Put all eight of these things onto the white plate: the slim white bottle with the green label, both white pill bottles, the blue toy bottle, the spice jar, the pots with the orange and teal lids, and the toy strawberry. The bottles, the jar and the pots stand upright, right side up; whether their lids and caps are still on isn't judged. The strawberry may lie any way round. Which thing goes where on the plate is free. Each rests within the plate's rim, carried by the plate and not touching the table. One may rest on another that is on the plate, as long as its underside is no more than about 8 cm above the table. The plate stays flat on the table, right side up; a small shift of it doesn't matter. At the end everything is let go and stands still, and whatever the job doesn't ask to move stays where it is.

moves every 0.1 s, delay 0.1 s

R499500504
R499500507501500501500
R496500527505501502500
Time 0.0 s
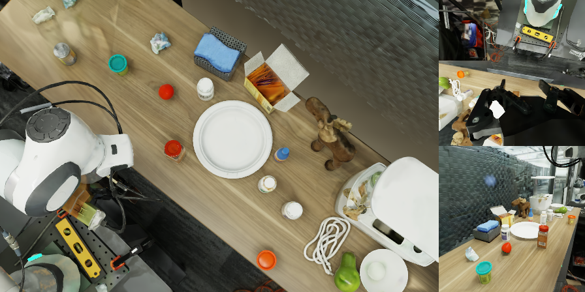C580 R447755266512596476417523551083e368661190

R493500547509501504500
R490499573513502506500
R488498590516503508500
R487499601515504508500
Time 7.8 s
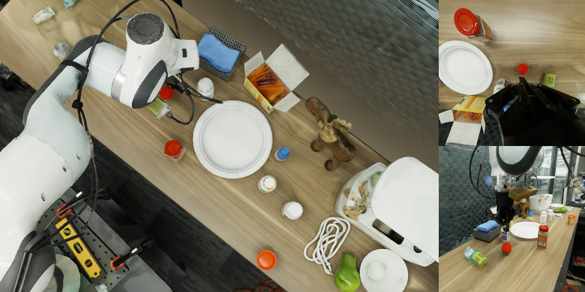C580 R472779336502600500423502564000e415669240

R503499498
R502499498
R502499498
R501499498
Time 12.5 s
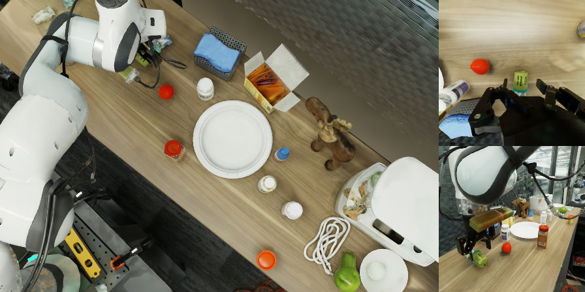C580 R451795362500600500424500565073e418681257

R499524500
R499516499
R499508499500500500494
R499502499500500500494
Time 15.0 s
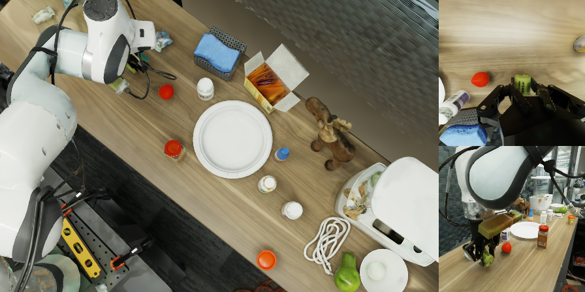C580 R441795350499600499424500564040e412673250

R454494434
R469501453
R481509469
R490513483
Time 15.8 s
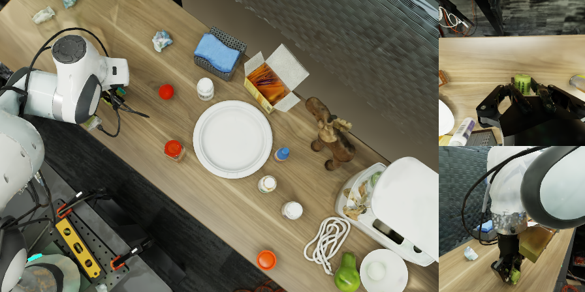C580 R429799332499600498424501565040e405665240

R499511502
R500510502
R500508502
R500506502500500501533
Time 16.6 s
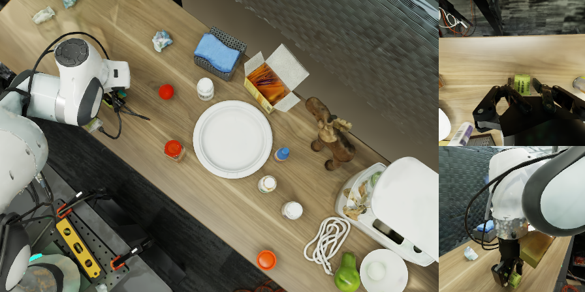C580 R428801332498600498424500565064e406666241

R500494503500500501509
R501480503
R501465503498500502500
R501455502491500508509
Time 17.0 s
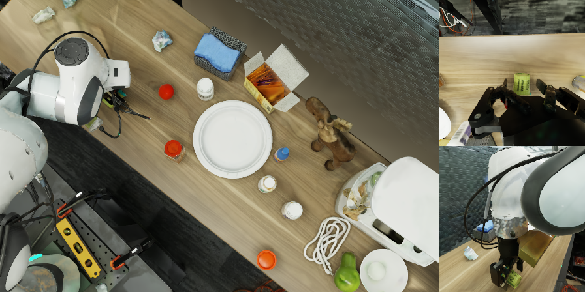C580 R429799333499600498425500566073e406666240

R501450501485499513510
R502459504476499522507
R504473508470500529500
R505489515467500533500
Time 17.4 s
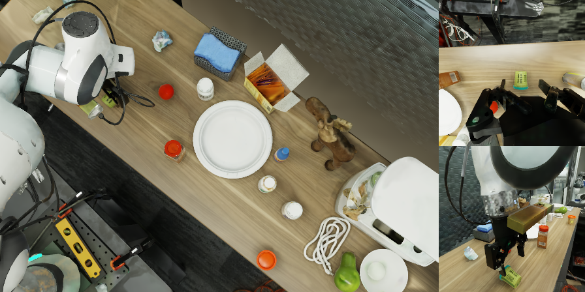C580 R429785331485597479426503567082e409669243

R506504519475500528500
R507511524476500528500
R505509520481500523500
R503502518481500522500
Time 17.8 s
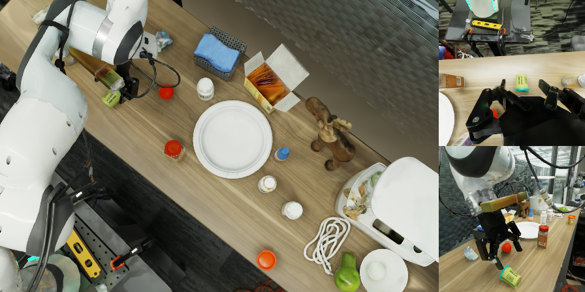C580 R431786332463581455426503567082e420684258

R504498517482501521500
R502503516487500517500
R501512515491500512500
R499512513495500507500
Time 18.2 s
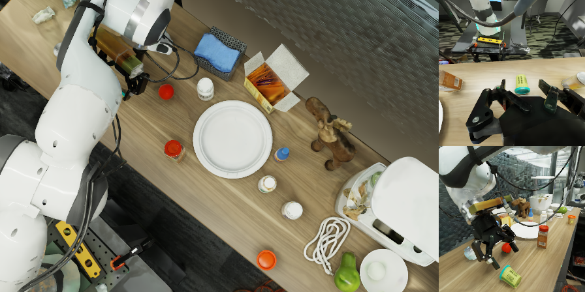C580 R433787334452568445426502567082e427699267

R497505510497500505500
R497497508499500503500
R497492506
R497491504
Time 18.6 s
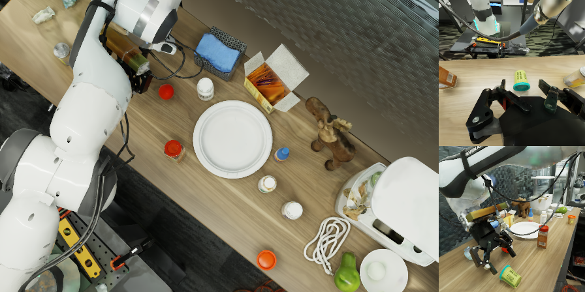C580 R433791336450566444426501567082e428708271

R497492503
R497495502
R498499501
hold
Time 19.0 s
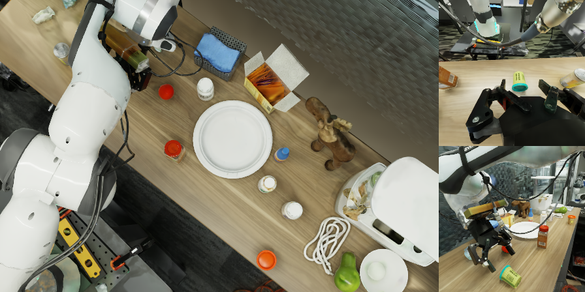C580 R432789337449565443426500567082e428708272

R500502500
hold
hold
hold
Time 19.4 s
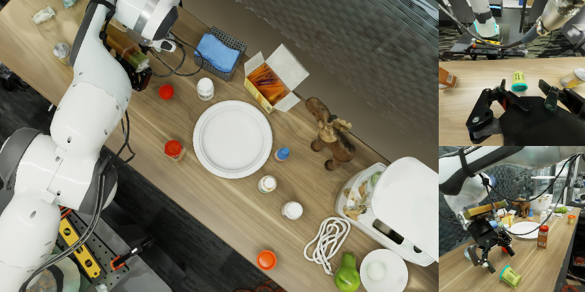C580 R432790337448564443426500567082e428709272

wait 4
R499501499
R499503499500499500500
R499511498
R499519497
R499527496
R499533496
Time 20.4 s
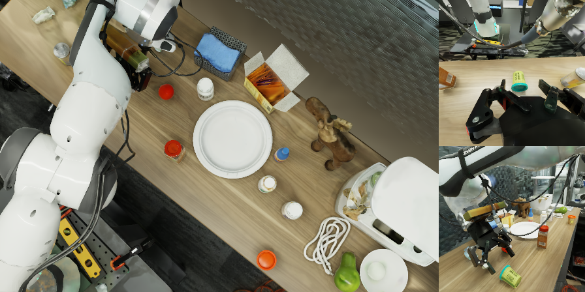C580 R432792337448563443426500567082e428711273

R500530497
R501523498
R501515499502498500494
R502509499502498499494
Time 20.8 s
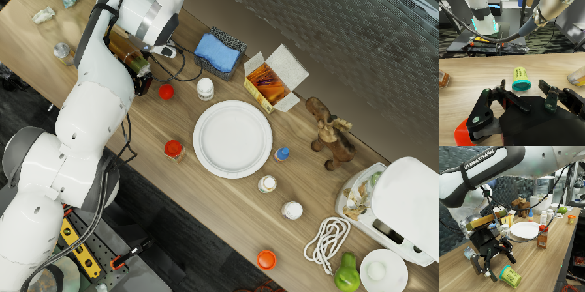C580 R431798336447563442426501568081e428713273

R502507500502498499491
R502506500502498499495
R502506500502498499491
R503507500503498499495
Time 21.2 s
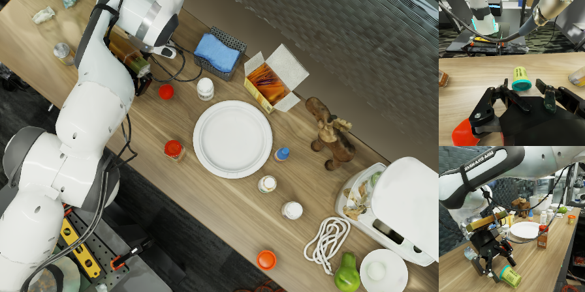C580 R431798336448563442426501568070e428713273

R503506499502498499491
R502505498501498499495
R502502497501499500460
R501500498501499500460
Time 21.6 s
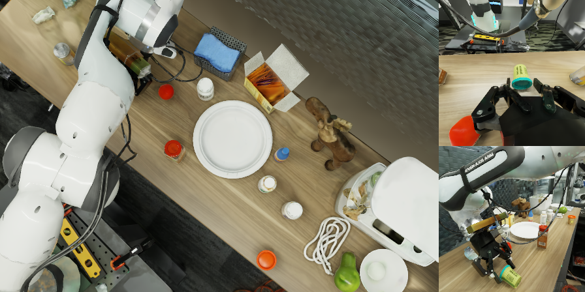C580 R432800336449564443426500567057e428713273

R500499498500500500460
R500498498500500500460
R500497498500500500460
R500497499500500500460
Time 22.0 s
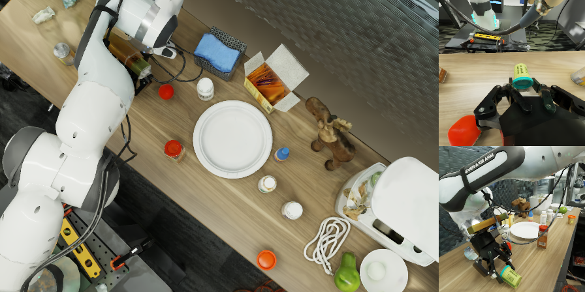C580 R432800336449564443425500566050e428713273

R500493499
R500489499
R503472499501500499490
R505457498502499499490
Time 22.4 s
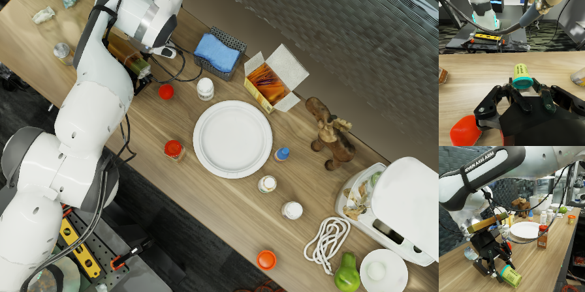C580 R432799336450565443425500566050e428710272

R519449492508494494490
R531448486513490490490
R548461478522483484490
R559476473530479480490
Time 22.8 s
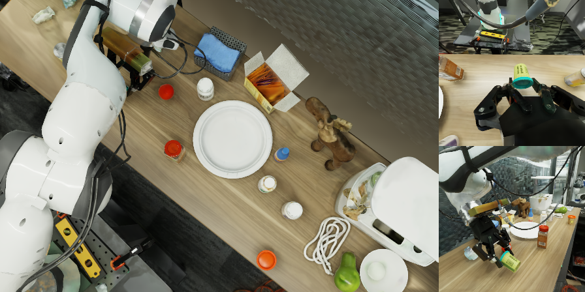C580 R441787336461576448420500560050e426698266

R566488465535476479490
R566494457537474480490
R561503445536473484490
R553517434535473487490
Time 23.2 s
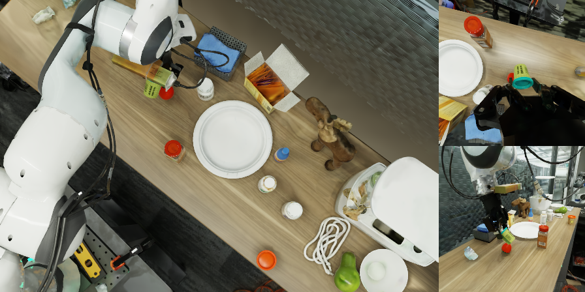C580 R469776338493598484407500538050e421677248

R544530430534473491490
R520533442523481497490
R521523459523484498490
R519504483520488497490
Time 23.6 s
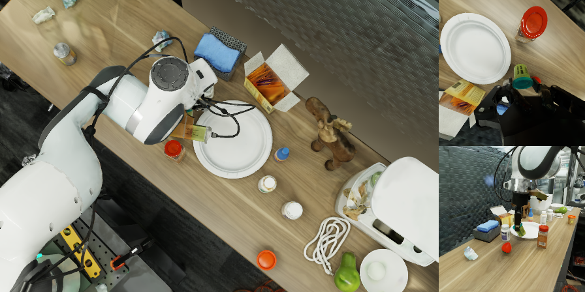C580 R483785319501599512401499515050e416665231

R526493495524487498490
R526490499521488499490
R532490498524487500490
R532491500522488500490
